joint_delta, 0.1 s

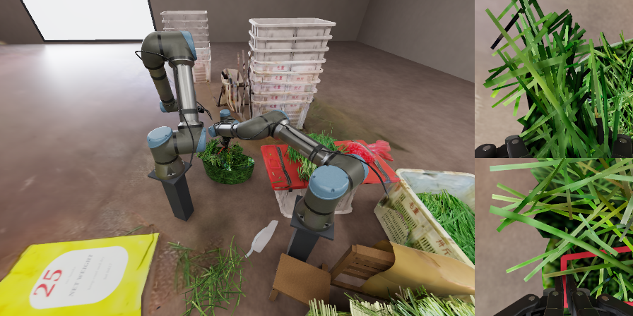R joints -32 -177 -29 -63 90 150, 579 315 -199, 0 -1 -100, -100 3 0, 7. L joints -57 -123 -121 -27 91 34, 487 522 -49, 0 -1 -100, -2 -100 1, 67. Camera -533 -241 745, 70 29 -65, 38 -92 0

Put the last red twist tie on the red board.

R500504497499500500493 L500500500500500500461
